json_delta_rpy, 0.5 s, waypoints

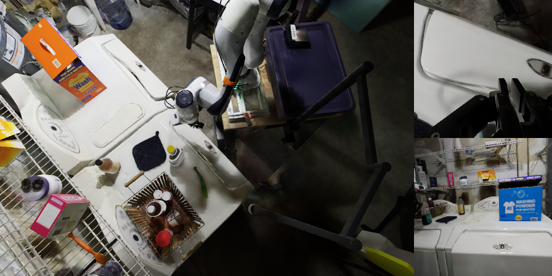R 295 307 104, -3 -2 -100, -82 57 1, 8. Camera 272 660 1192, -4 -25 -97, -99 14 0

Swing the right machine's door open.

{"arm": {"position": {"x": 51.0, "y": -61.9, "z": 4.0}, "rotation": {"roll": 0.9, "pitch": -1.4, "yaw": -6.6}, "grip": 0.00}}
